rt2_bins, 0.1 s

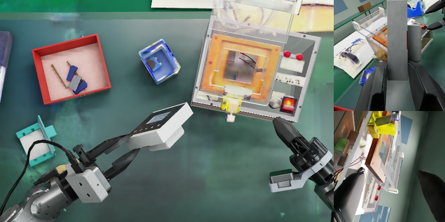R 259 -226 113, 76 65 -2, -20 27 94, 60. L 217 35 170, 56 -82 -9, -79 -50 -36, 22. Camera 169 -15 859, 15 -2 -99, -1 -100 1

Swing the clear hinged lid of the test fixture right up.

0 128 128 128 128 128 128 80 128 128 128 128 128 128 255
